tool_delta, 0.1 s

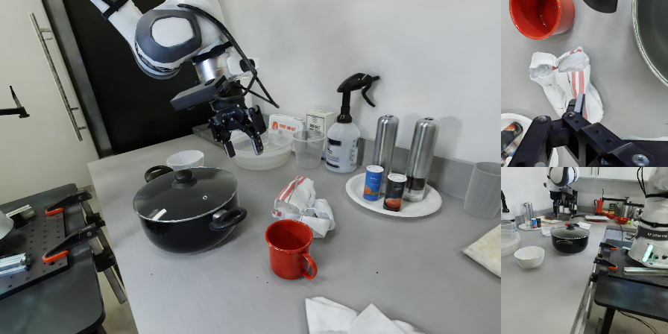R -31 227 532, 21 97 -14, -79 25 56, 81. Camera 409, -4 44 90, 100 9 0

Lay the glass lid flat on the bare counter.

R544545468489503509495
